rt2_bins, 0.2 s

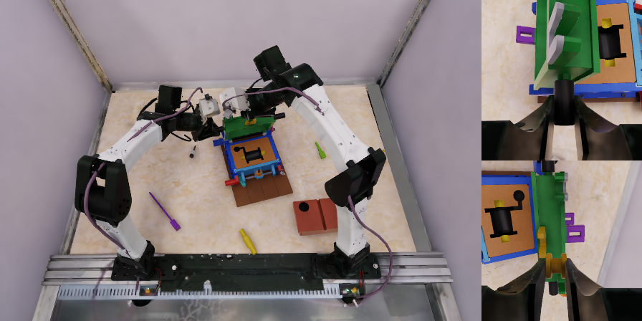R 392 -32 267, 26 56 -78, 88 20 44, 19. L 403 83 163, 26 -84 -48, -96 -25 -10, 19. Camera -159 -17 945, 49 3 -87, 0 -100 -3

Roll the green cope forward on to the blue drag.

0 128 128 125 127 128 128 255 128 128 128 128 128 128 201
